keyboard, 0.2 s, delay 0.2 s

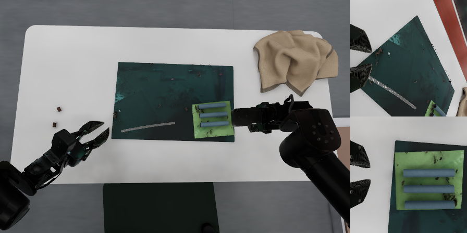R 307 793 127, -3 100 8, -7 -8 99, 22. L -200 790 100, 50 64 58, 74 4 -67, 21. Camera 850, 5 98 17, 100 -5 0

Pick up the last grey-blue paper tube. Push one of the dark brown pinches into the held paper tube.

R> d52 f4 w6 k1 e1 l2 x1 L> a54 f8 s6 i1 q13 l1
